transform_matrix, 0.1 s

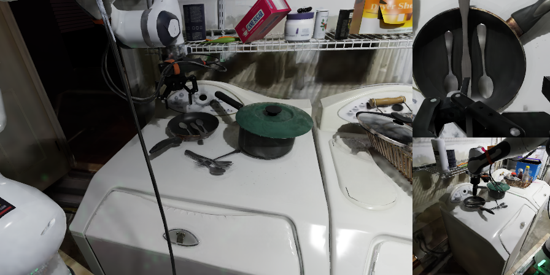R 601 126 124, -1 -1 -100, -78 63 0, 86. Camera -18 -369 456, 73 46 -51, 50 -86 -6
matrix: -0.632 -0.775 -0.008 0.601 -0.775 0.632 -0.015 0.126 0.016 -0.003 -1.000 0.124; gripper: 0.086

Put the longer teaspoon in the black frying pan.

matrix: -0.632 -0.775 -0.003 0.603 -0.775 0.632 -0.003 0.128 0.004 0.000 -1.000 0.123; gripper: 0.088
